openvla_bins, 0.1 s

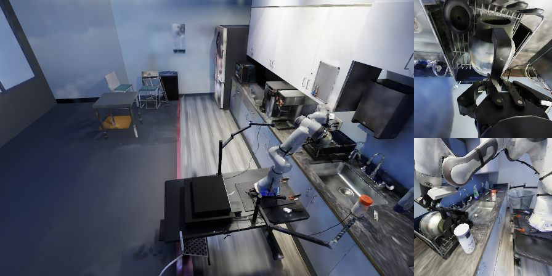R 1212 -93 1950, 52 57 63, -25 -61 75, 26. Camera 1280, 0 -83 -56

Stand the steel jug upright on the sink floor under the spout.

127 124 122 128 128 128 1
